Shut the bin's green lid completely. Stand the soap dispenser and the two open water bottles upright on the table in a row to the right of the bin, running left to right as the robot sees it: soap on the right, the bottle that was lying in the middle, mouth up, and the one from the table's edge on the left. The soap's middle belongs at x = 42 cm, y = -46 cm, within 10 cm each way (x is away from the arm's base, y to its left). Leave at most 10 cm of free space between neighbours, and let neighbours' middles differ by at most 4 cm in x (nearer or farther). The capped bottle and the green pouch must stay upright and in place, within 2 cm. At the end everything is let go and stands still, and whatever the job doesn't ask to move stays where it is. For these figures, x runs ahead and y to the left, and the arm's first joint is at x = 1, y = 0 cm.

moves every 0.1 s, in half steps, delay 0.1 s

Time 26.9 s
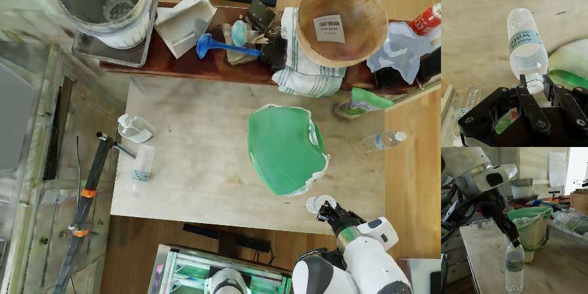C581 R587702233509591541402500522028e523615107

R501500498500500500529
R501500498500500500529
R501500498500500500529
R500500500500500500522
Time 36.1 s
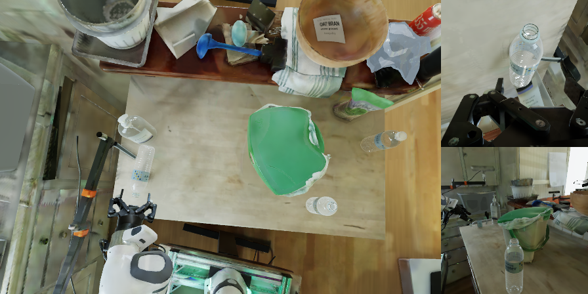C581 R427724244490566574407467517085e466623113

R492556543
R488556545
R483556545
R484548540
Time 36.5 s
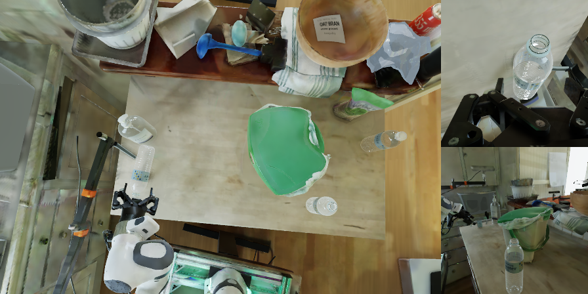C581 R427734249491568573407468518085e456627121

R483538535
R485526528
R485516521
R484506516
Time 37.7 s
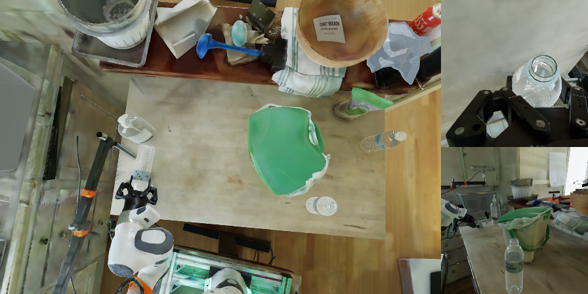C581 R425743255491567573407468518061e446634129

R495494504502500501460
R498496503500500500460
R500498503501500498460
R502498501
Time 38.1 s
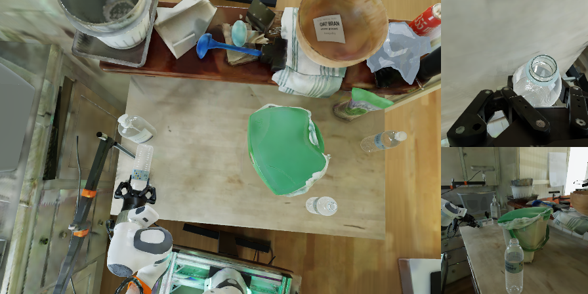C581 R424742255491567574407467518060e445635129

hold
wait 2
R505486493
R508474489
R514454476
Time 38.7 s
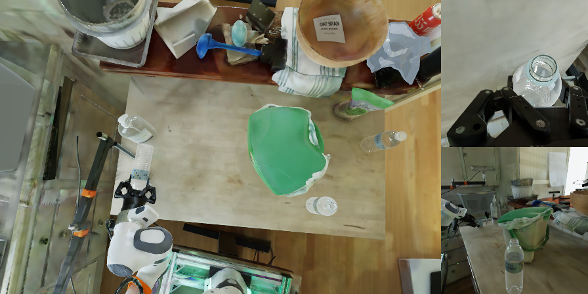C581 R424741256491566574407467518060e446634128

R525442461
R523460460
R520486461491498496490
R519508469488498496490
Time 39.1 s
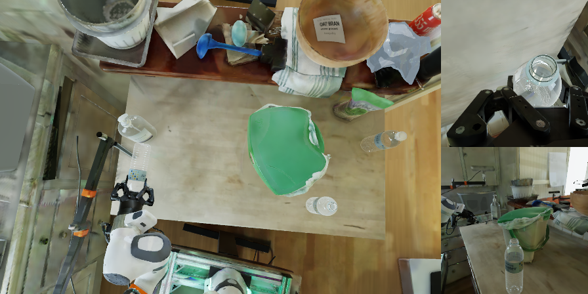C581 R424732254491563577408465517060e450632122

R517514480488498496490
R516516484491498496490
R513516485491498496490
R510514485491498496490
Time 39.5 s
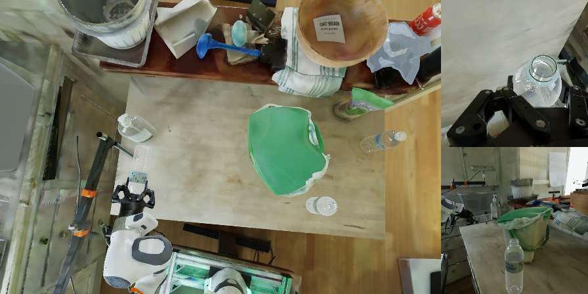C581 R426732253491564576408466518060e452630121

R505508489494498498490
R500504493
R499502494
hold
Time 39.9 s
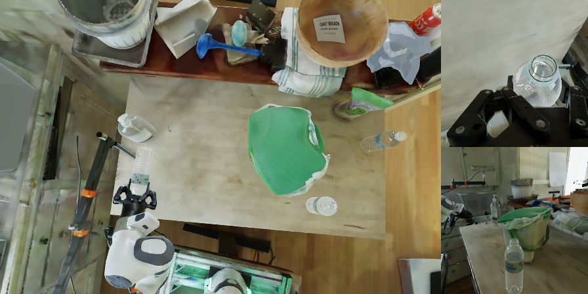C581 R427733251491567574407467518060e454627122

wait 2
R500498503
R500498503
R499498504
R501498506
R501498506
R501498506
R521468498494502501490
R540438492488502504490
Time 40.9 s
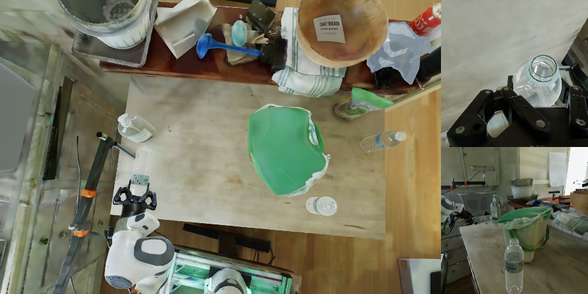C581 R427733251491567574407468518060e457626122

R564410474477502506490
R581410451463500511490
R597430429446498514490e799380517
R615444417436498514490e819418504
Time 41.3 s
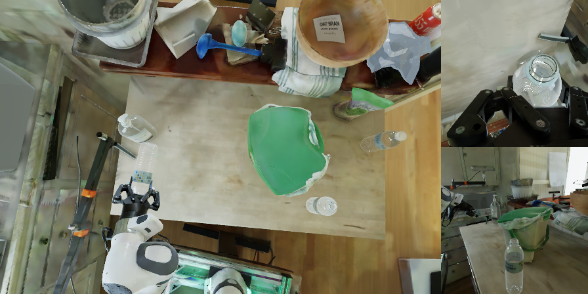C581 R435715252492567574408466521060e473617118

R618460412432498513490e800454493
R620468409431498515490e776486479
R618474402430496517490e751514463
R594484407440494516490e700526462
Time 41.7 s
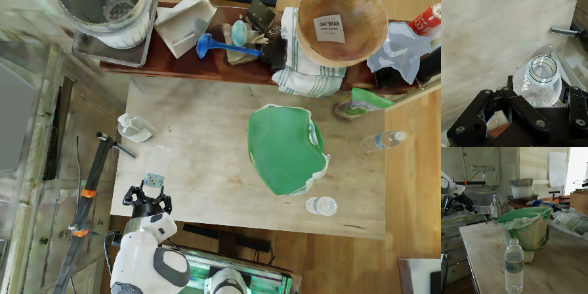C581 R448706248492579561410467530060e501609116

R587484404445492515490e666542448
R578484410454492517490
R575480421462494512490
R556486441473496510490
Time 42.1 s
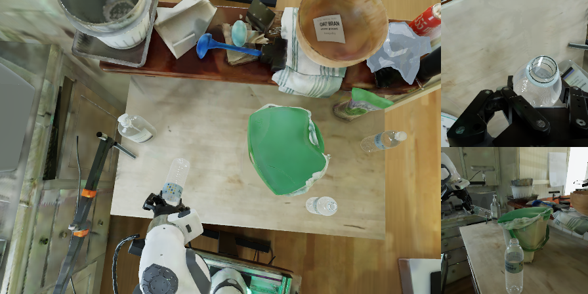C581 R462702238486591539412471538060e524613112

R555486446474496509490
R558488448474498509490
R568486448470498511490
R556486459476498510490
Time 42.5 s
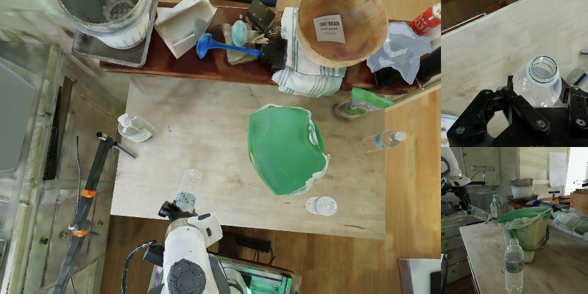C581 R473700230484595527413473542060e532619105

R561484462478498511490
R565486460477498508490
R574486457474498509490
R560486466480498508490
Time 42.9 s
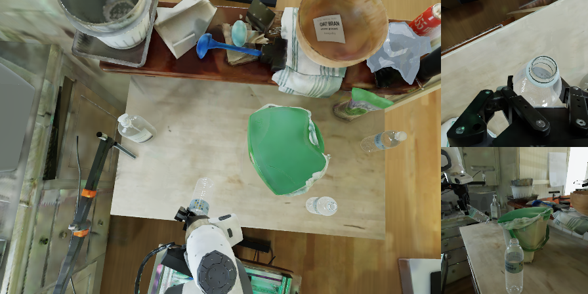C581 R483697225481597516415476546060e534623101

R563486466480498508490
R569488465480498508490
R581488461478500507490e472498488
R568490472484500506490e471496492
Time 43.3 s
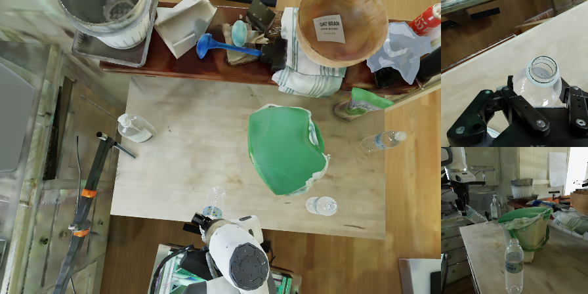C581 R493696219477597506416477549060e533625098

R573490473485498504490
R578492469483498503490
R587492466480498503490
R572492475483498503490
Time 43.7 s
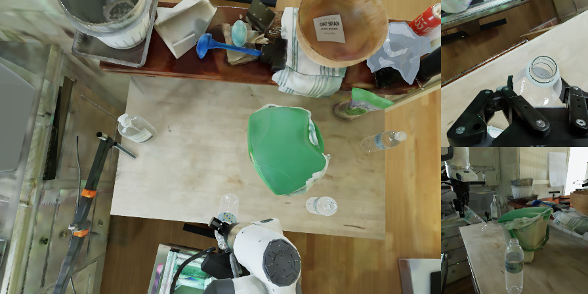C581 R504694215474597498417479552060e531625096

R573494476483498503490
R578496476482498502490
R589496474482498502490
R574498481483498503490
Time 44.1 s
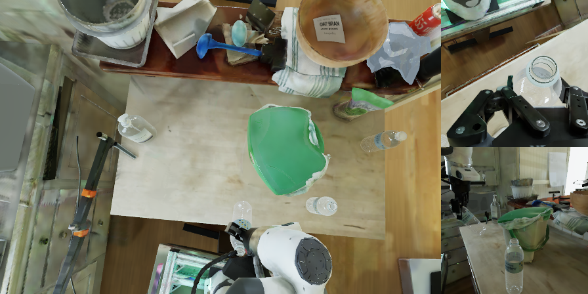C581 R515693210472596492418481554060e530625096

R577498481483498503490
R583498480482498502490
R592500477482498502490
R576498482483496503490
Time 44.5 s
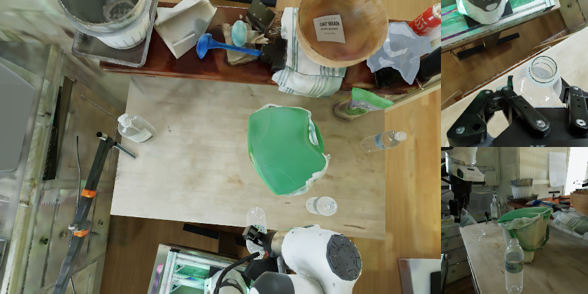C581 R527693206471595486419483556060e529624098

R578500484483496503490e478454553
R583500483483496503490e479452558
R594500481482498502490
R579500485484498501490
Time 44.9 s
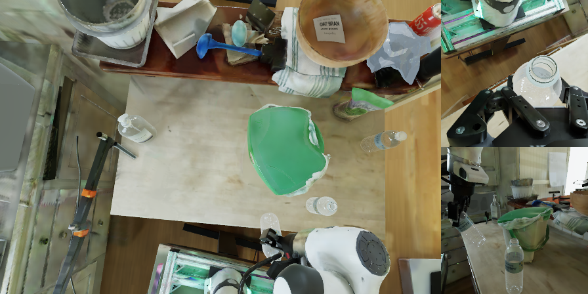C581 R538693203469593481419485557060e529621101

R581502486484498501490
R585502487483496503490
R595504483482496502490
R578502489483498503490
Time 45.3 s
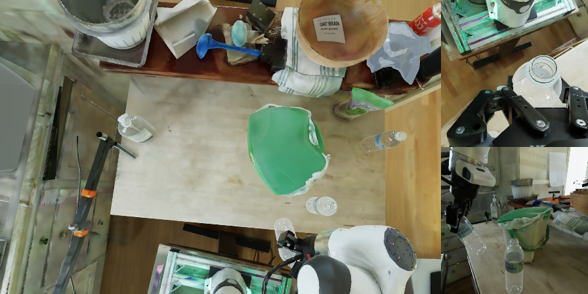C581 R550693200468592476420487558060e528617107

R581502493483498503490
R584502495483496503490
R596502496483496503490
R579500499484496501490
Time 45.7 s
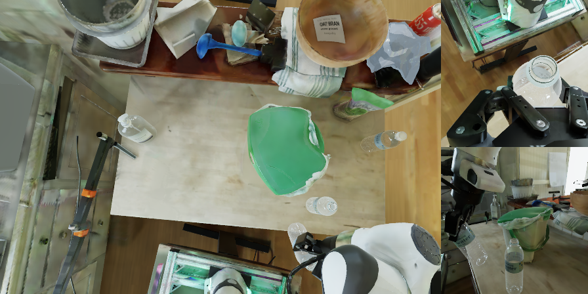C581 R562695197466589472421488560060e529613114

R581502503484496501490
R586504506483494500490
R596506509482494502490e489460651
R582502509483494500490
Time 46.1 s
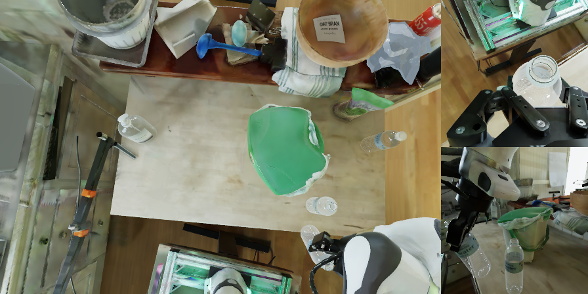C581 R574696196464587468421490560060e531609125

R582502519483496500490
R580504532484498501490
R586506538484498501490
R574504534487498498490
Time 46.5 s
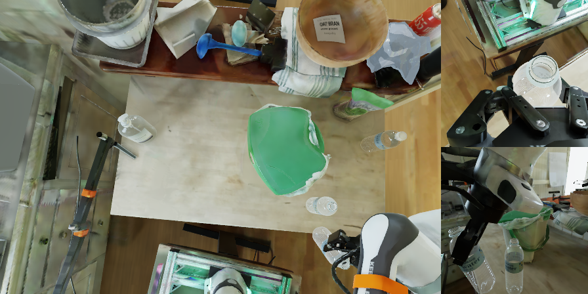C581 R585698196462585463421491561060e530606142

R563502532486496492490
R567512544483494493490
R576522556485496497490
R588530559484498499490
